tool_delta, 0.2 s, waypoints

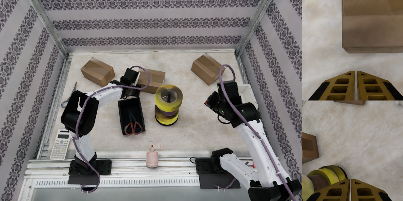R 264 735 409, -4 78 62, 80 40 -45, 0. L -103 894 578, 16 83 53, 97 -2 -25, 0. Camera 961, -1 87 49, 100 1 0

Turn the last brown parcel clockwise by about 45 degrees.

R500500483503500502500 L504504504504499499500
